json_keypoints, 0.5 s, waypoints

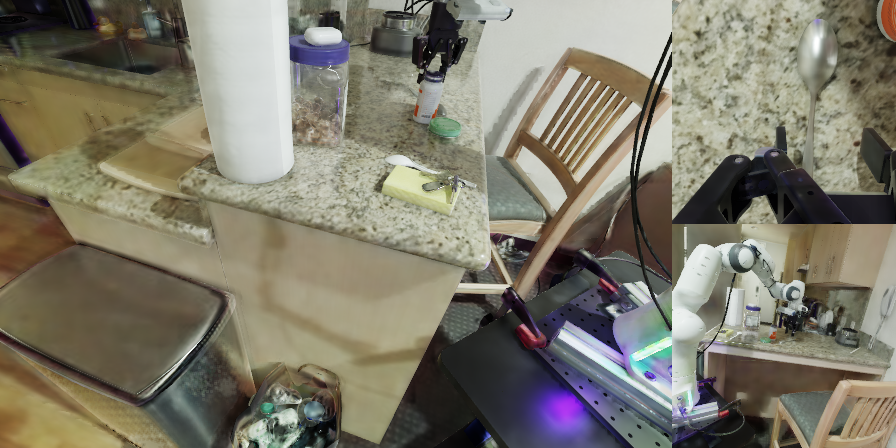R 664 1 59, 1 0 -100, 8 100 1, 56. Camera 31 620 311, 65 -38 -66, -46 -88 6
{"arm": {"points": [662.2, 0.9, 178.7, 660.9, -36.3, 58.5, 666.7, 39.1, 58.9]}}

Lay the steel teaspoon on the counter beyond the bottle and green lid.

{"arm": {"points": [659.4, 1.1, 240.4, 654.6, -51.8, 120.5, 663.5, 53.8, 120.3]}}
